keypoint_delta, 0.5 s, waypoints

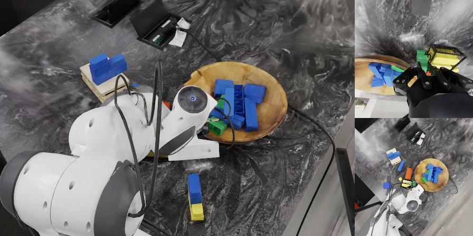R 20 992 751, -4 92 38, -100 -1 -8, 26. Camera 1070, 0 77 64, 100 0 0

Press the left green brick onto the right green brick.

R502511503475499498527499502
